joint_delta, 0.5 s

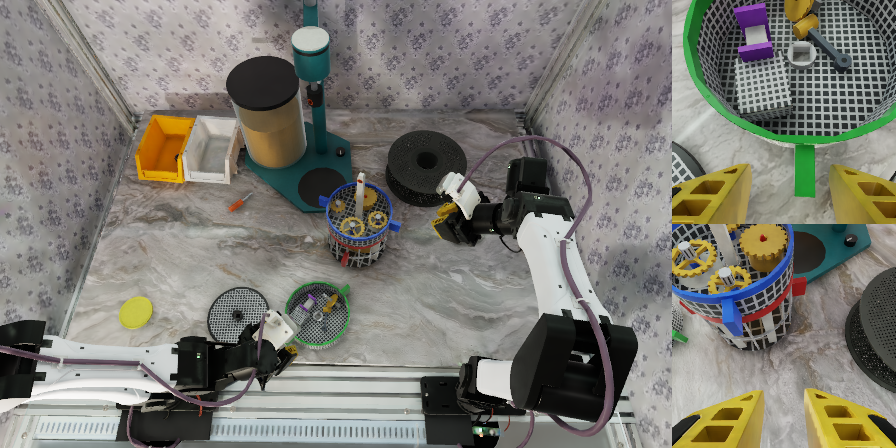R joints -10 80 61 -49 -44 -59, 315 -243 173, 38 63 -68, 85 -53 -1, 22. L joints -83 63 14 -5 -23 -27, 102 81 23, 47 -46 -75, -72 -69 -3, 43. Camera -84 -49 877, 48 2 -88, 1 -100 -2

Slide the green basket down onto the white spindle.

R494501505492499488501 L500518499535510509501
